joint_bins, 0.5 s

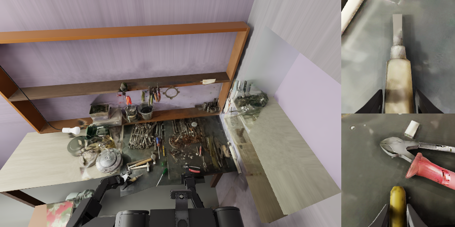R joints -1 0 24 -100 3 -20 63, 398 -85 13, 61 4 -79, 7 -100 0, 18. L joints 9 -58 -28 82 39 -46 -24, 360 345 22, 34 -53 -78, -83 -55 1, 34. Camera -122 54 1273, 69 -2 -72, -2 -100 1

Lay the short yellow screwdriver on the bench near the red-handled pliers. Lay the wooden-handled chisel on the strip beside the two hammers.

128 129 129 128 125 128 126 93 127 128 128 129 127 129 130 140
